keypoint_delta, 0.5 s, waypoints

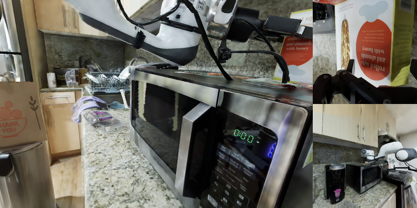R 338 -71 375, 93 20 -32, 33 0 95, 86. Camera 321, 2 27 96, 100 -6 0

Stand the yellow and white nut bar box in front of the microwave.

R500499501513501538487500463
